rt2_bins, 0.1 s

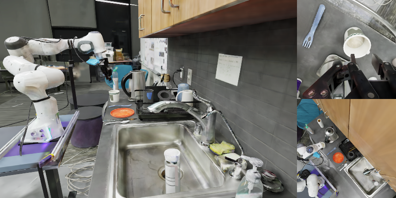R 351 312 316, 20 18 -96, -46 88 7, 36. Camera 374 -1026 556, 20 93 -30, 98 -21 -1

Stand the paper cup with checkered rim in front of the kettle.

0 128 128 128 128 128 128 151
